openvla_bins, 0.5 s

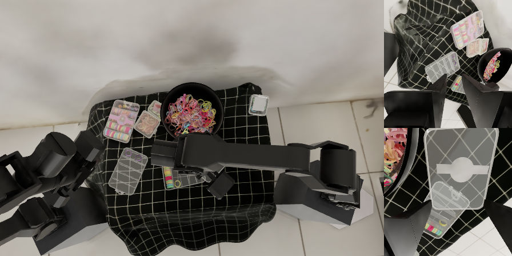R 23 118 785, 5 29 96, 73 64 -23, 78. L -239 89 689, 34 -5 94, 60 -75 -26, 24. Camera 829, 0 -27 -96

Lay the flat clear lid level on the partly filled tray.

106 132 128 129 138 170 213 128 128 128 128 128 128 71
